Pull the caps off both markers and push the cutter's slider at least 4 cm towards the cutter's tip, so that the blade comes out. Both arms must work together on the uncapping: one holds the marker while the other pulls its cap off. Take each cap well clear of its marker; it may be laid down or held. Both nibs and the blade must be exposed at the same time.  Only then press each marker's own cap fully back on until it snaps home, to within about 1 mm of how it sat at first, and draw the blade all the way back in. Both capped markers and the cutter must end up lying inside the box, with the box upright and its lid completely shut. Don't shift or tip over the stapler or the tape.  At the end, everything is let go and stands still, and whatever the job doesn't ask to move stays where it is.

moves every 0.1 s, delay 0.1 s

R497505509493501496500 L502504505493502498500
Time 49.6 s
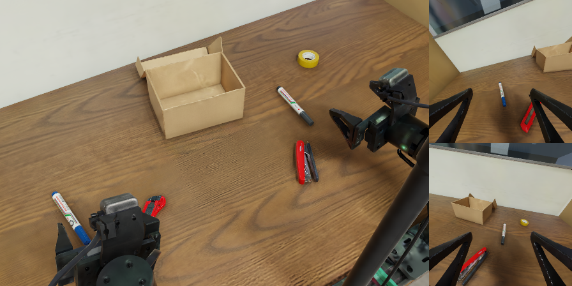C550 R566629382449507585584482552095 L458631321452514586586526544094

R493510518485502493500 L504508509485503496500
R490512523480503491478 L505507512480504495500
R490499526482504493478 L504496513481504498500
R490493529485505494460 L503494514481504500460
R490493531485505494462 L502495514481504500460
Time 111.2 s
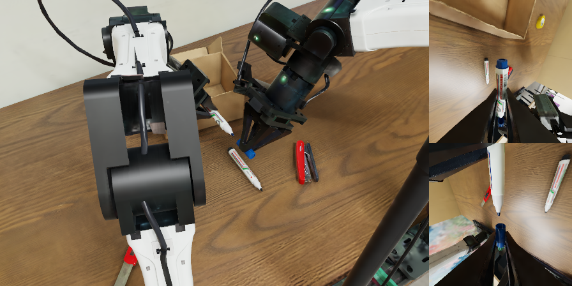C550 R516635356451582471570557542014 L502631378560575529562434541014

R488495514
R488495514
R488496516
R489497516
R490497515
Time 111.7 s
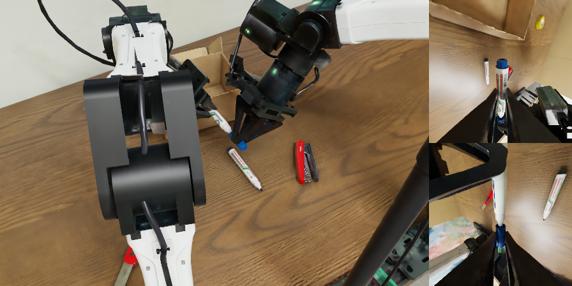C550 R512634361450582471569558543014 L502631378559575530563434541014

R492497514
R493497513500501500490
R494497517502503500490 L506500496498501498490
R495497520504504500490 L512500493497502496490
R495497526507505500490 L517499489496503494490
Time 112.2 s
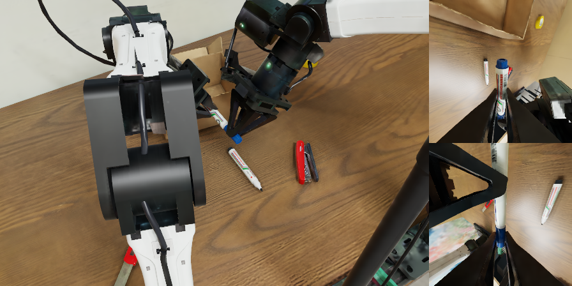C550 R511634364450581471569558543014 L502631378560574530563433540014

R494496530509506500490 L521499486494504492490
R494495532510507500490 L523499485494504492490
R494495536511507500490 L526499483493505490490
R494494540512508500490 L529499481492505489490
R494494543513509500490 L531498480492506489490
R494494544514509500490 L532498479492506488490
R494493547515510500490 L534498478491506487490
R494493549516510500490 L535497478491506487490
R494493552517511500490 L537497476491507486490
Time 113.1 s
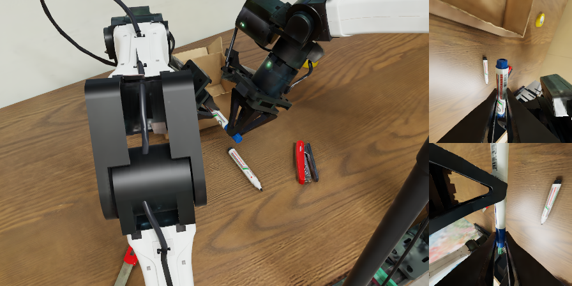C550 R511634364450581471570558542014 L503631377561574529562433541014

R494492553518511500490 L537497476491507486490
R494493553518511500490 L537497476491507486490
R494492553518511500490 L537497476491507486490
R494493553518511500490 L537497476491507486490
R494492553518511500490 L537497476491507486490
R494493553518511500490 L537497476491507486490
R494493553518511500490 L537497476491507486490
R494492553518511500490 L537496476491507486490
R494492553518511500490 L537497476491507486490
R494494538512508500490 L525498484494505491490
R494496523507504500490 L514499492497502495490
R495497512503502500490 L505499498499501498490
R495497502499500500490 L496500503501499501490
R495498501 L496499503501499501523
R496498501 L495500503501499502523
R496498501 L497500502500499501517
R496498501 L497500502
R496498501 L489488497
R496498501 L480477493
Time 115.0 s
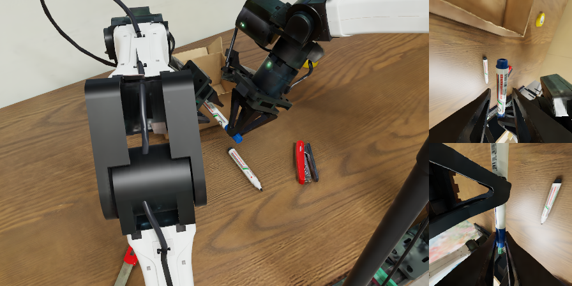C550 R511634364450581471570558542014 L503632376561575527562434542035

R496498501 L474467496503499502500
R496497510503495498490 L467480502504498508500
R496496519508489497490 L466500502501498513500
R496498520509488499490 L471510501499498514500
R499500524512486499490 L467517500496497516500
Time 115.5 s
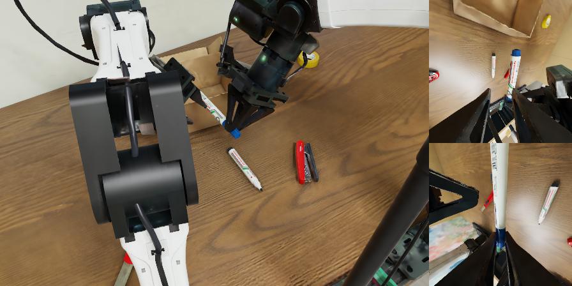C550 R510633368454584470568554549014 L494629373555580525565440547035

R501500525513484498490 L463524498493496518500
R499501523513485499490 L465524499493495516500
R500502524514484499490 L463529498491495517500
R501503525514483497490 L461535496489494518500
R501504523512485497490 L465533497489495515500
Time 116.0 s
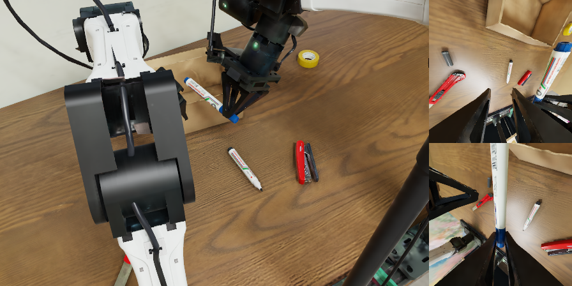C550 R509632376462589475560544567014 L484636371538590520573457553035

R501505525513484498490 L462535495488494516500
R502505526513483497490 L460537494488493518500
R502504523512485497490 L464531495489494516500
R502506526513483497490 L463535494489493517500
R503507529514481496490 L462539493488493518500
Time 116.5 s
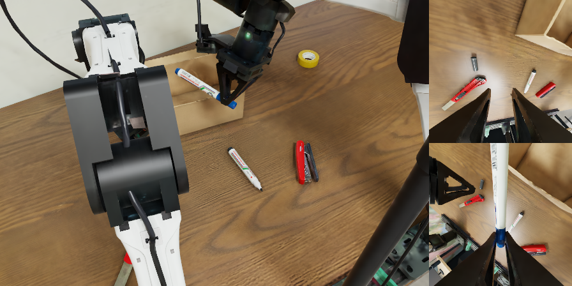C550 R508632386468593482547532583014 L474646369522597510577477560035

R502506523511485497490 L469532494490493514500
R503508525512484496490 L473532493490493512500
R504507526513483495490 L475532494491494511500
R503508532516480495490 L480527495493495509500
R504510534516479494490 L485522495494496506500
